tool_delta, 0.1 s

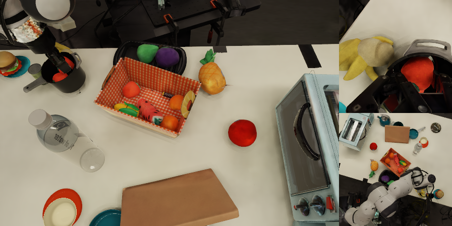R -345 567 453, 11 99 7, 65 -2 -76, 42. Camera 631, -1 89 45, 100 2 0

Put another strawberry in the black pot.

R500501498500500500460
